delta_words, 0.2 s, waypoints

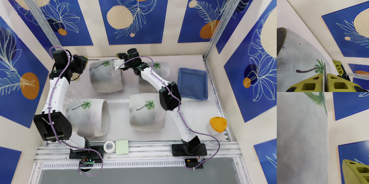R -160 788 715, -75 35 57, 2 -84 54, 43. L -324 680 618, 31 48 82, 44 -84 32, 3. Camera 988, -2 86 50, 100 2 0

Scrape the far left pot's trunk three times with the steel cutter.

R right 1 down 6 away 3 tipnear 1 cw 1 tipleft 1 close 6 L right 3 down 4 tipaway 0 close 3
